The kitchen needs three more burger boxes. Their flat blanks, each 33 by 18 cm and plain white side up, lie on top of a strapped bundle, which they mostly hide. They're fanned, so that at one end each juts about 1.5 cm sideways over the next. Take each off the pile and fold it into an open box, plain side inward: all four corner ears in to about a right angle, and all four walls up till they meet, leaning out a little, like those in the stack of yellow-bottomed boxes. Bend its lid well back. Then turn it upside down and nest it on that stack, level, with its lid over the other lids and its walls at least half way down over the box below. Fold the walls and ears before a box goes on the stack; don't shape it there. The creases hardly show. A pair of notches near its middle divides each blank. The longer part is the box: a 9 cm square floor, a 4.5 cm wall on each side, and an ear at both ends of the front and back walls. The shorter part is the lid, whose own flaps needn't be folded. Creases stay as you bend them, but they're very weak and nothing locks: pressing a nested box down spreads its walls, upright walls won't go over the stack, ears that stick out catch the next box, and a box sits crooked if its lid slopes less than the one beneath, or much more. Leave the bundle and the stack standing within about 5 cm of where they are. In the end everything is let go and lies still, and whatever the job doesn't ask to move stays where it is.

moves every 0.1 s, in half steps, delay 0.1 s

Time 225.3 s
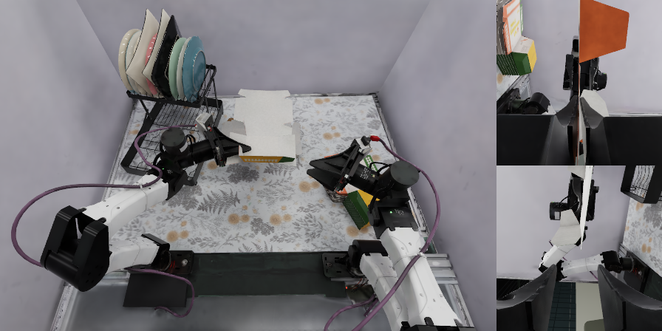C558 R535636335416497554501600507043 L498639353593501536500400504002

R487548464478552505496 L499498511504536499500
R484554477473560504500 L498498507506534501500
R485558507467568501494 L499498496506526501500
R491554530468578495489 L498496491506518501500
R502540537478574495490 L498498491506510501500
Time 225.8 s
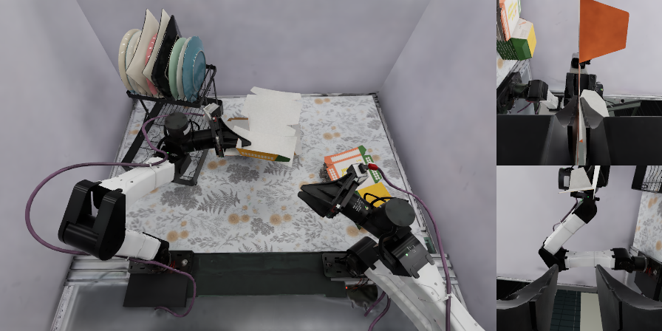C558 R527637319421493562496600507037 L498639357598501519500400506002

R506514539486568496489 L498502494504504499500
R507498546492562496489 L497504500
R512484552495556497489 L497504503
R518466555500548503489 L497506503
R525462547502536509491 L498506501
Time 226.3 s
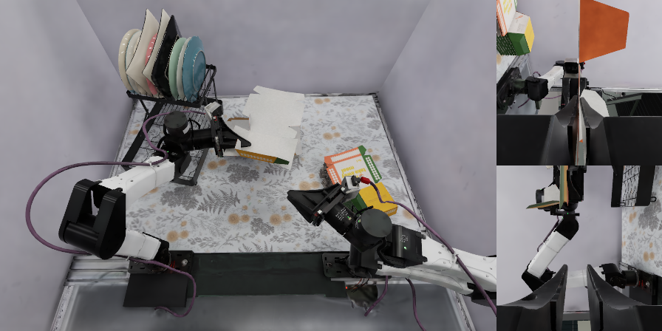C558 R522641320435503576504600499018 L498638356599500516500400504002

R517464530503522510491 L500506500
R509472524501514507493 L500506500
R502472522499510506495 L500506500
R498474523499508506495 L500506500
R495478519500506503500 L499506498
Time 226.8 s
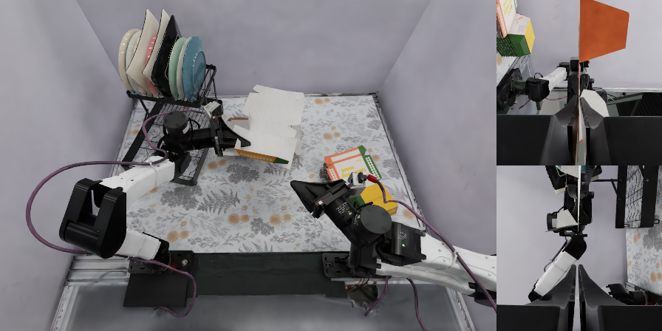C558 R524637325444501583502600500001 L498638356599500516500400503002

R494482512 L499506498
R495484507 L499506498
R497486503 L499506498
R497488503499500506504 L500504500
R497488503
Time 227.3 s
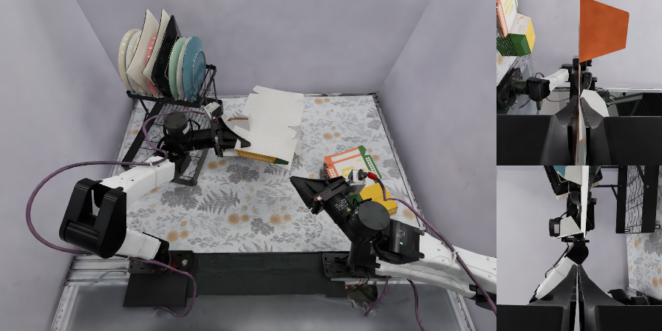C558 R524636327446501584502600499000 L498639356599500516500400503002

R497488503
R498490501
R498494501
hold
hold
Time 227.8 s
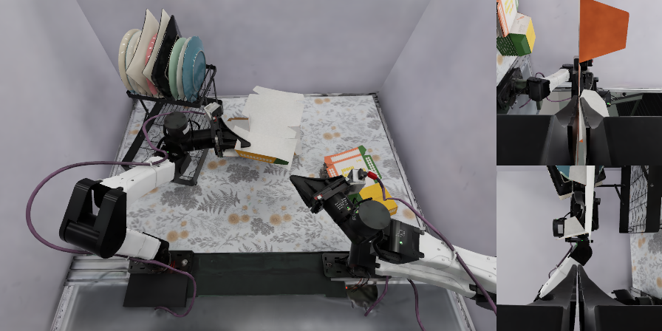C558 R523635327446500584500600499000 L498639356599500516500400503002

hold
hold
R483498508499504498500
R465496518497508500500
R463498525497508500500
R474500529498506501500
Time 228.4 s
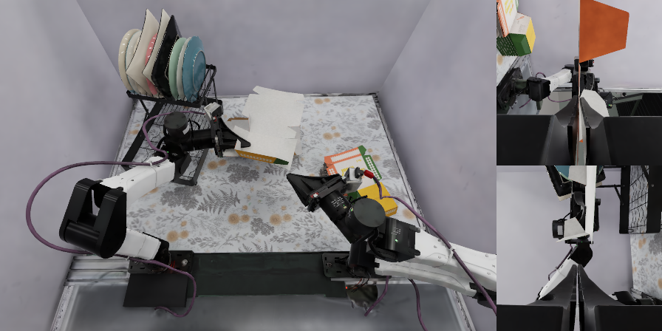C558 R520635329447502585501600498000 L498639356599500516500400503002

R497492528501504504500
R511484530503502507500
R511482530503500507500
R506482523502496506500
R499486518503494503500
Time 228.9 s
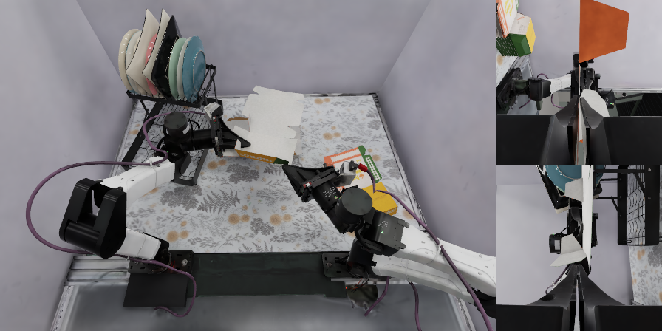C558 R520635336451503587501600497000 L498639356599500516500400503002

R494488518501492502500
R489488514501492502500
R487486513501492502500
R487486506503494503500
R487486503503494503500
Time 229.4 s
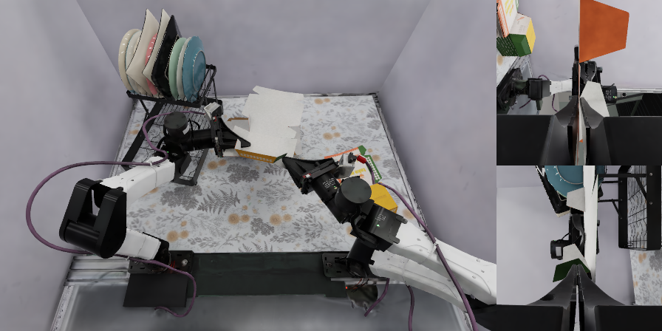C558 R519634341451504587501600496000 L498639356599500516500400503002

R492486499503496503500
R494486499
R504486492
R509488482
R525490470503490503500
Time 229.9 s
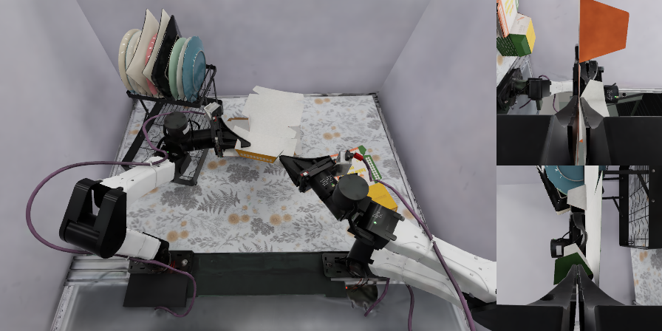C558 R518634341449504586501600496000 L498639356599500516500400503002

R538496461501484502500
R554524464502470499500
R560562472498460494500
R529584479491462486500
R486616480486446483500
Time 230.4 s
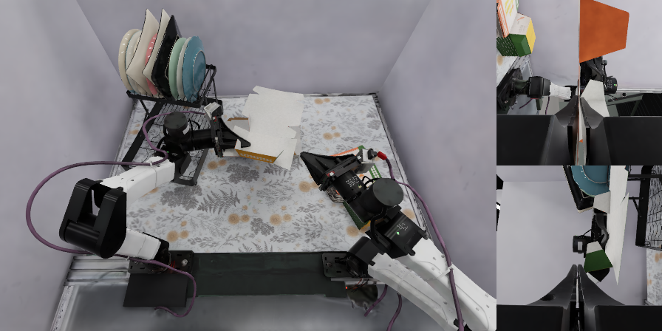C558 R532628340447492585493600505000 L498639356599500516500400503002

R454620475487428487500
R441596491491424492500
R437556505497428497500
R431488484508438501500
R445446473517456505500
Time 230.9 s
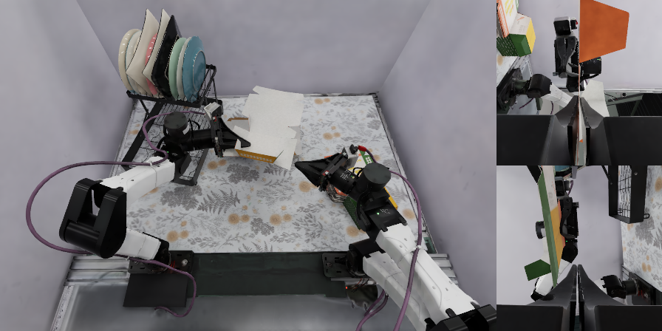C558 R527648345425509565501599487000 L498639356599500516500400503002

R469410468525476505500
R480404472525486505500
R482436481515492503500
R481462487504494499500
R477480490499494498500
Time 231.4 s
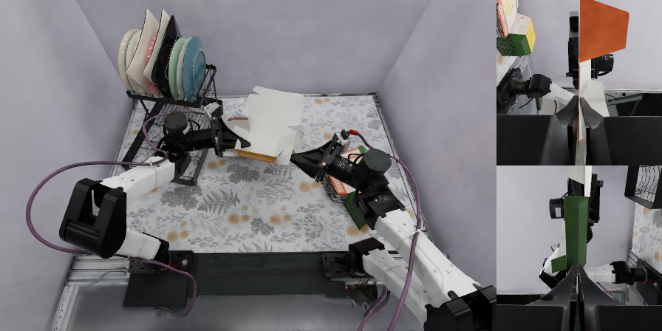C558 R522635343417500555498600498000 L498639356599500516500400503002

R477488498
R480496501
R484502503
R491502502
R496504501
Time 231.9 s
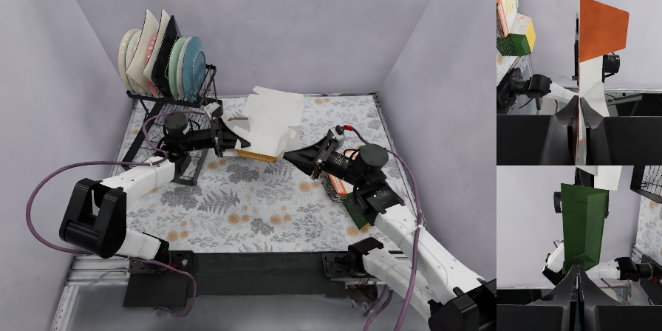C558 R519632342415500552498600497000 L498639356599500516500400503002

R497504500
R496504498
R496504498
R497504497
R500502500
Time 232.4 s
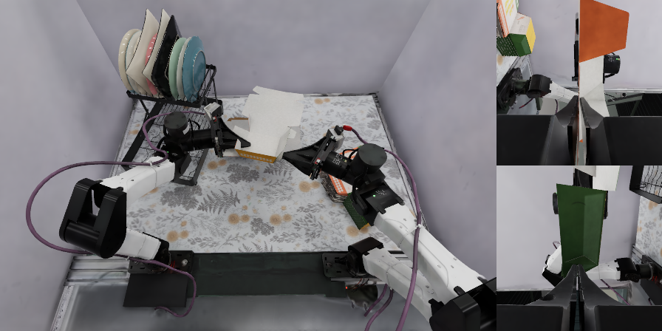C558 R518632342415501553499600496000 L498639356599500516500400503002

hold
R500496497
R500496497
R499496496
hold
